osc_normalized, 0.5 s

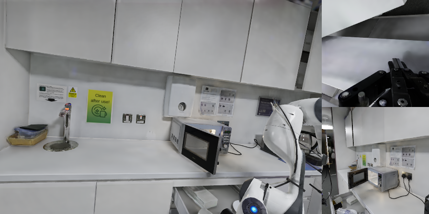R 227 259 -112, 32 -56 -76, 52 78 -35, 0. Camera -114 973 488, 86 -51 -10, -50 -86 12

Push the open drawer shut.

[0.249, -0.074, 0.005, -0.014, -0.028, 0.004, 1.00]
